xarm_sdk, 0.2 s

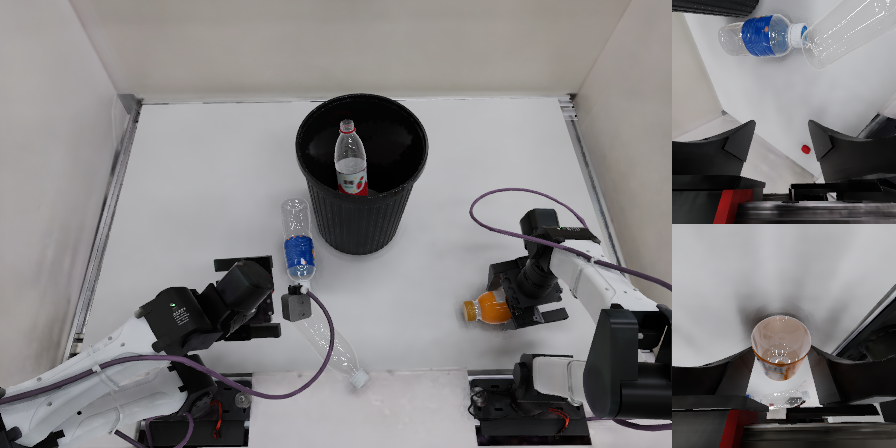R 169 -284 29, -2 -5 -100, -98 -19 3, 81. L 170 214 128, 58 -21 -79, -81 -10 -57, 87. Camera -160 38 944, 50 1 -87, 0 -100 -1
right.set_servo_cartesian([168.8, -284.4, 29.1, 178.3, -2.7, -78.8])
right.set_gripper_position(779)
left.set_servo_cartesian([169.6, 213.7, 127.6, -143.8, -13.1, -92.4])
left.set_gripper_position(836)

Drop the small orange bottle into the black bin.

right.set_servo_cartesian([173.1, -284.4, 29.5, 179.3, -2.5, -78.2])
right.set_gripper_position(669)
left.set_servo_cartesian([169.6, 213.6, 127.6, -143.8, -13.1, -92.4])
left.set_gripper_position(847)
